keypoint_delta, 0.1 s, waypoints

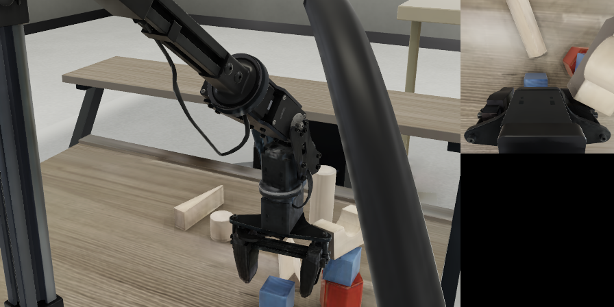R 48 330 478, 3 100 2, 91 -2 -40, 52. Camera 378, 0 39 92, 100 0 0

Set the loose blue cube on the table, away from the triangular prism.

R500521500496499495497501496
